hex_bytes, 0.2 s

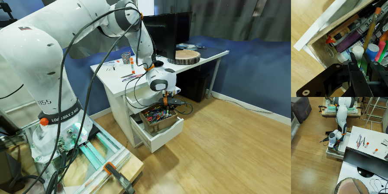R 130 629 686, 0 100 1, -98 0 20, 16. Camera 431, -4 57 82, 100 7 0

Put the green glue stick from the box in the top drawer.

84E8235E68077FA7DCFF5
